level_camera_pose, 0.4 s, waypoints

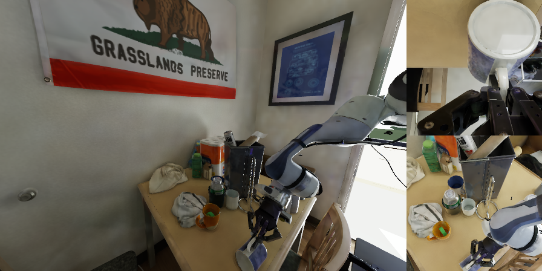R 193 480 376, -61 64 -47, 61 0 -79, 9. Camera 571, 0 21 98, 100 -2 0
R548620344439564453561500421009

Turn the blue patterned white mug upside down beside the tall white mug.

R549614345451580465558500419000
